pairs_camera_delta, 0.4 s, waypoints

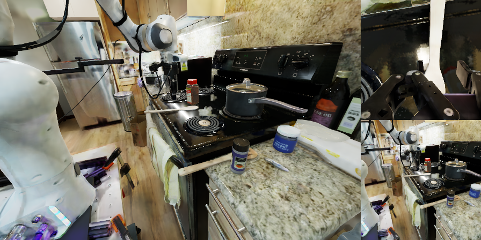R -37 -124 743, 7 89 44, -19 -43 88, 49. Camera 356, -7 -89 -45

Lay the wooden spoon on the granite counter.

position x=+6 y=+68 z=+36 rotation rx=-0.3 ry=-0.4 rz=-0.1 grip=-1
